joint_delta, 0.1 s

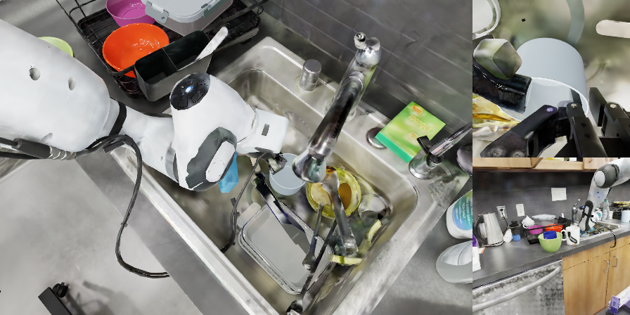R joints 0 50 -19 -100 -17 177 36, 729 -221 -83, 40 -32 -86, 48 87 -10, 17. Camera 417 -356 560, 34 30 -89, 65 -76 0

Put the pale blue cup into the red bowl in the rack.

R505500495501501495501484
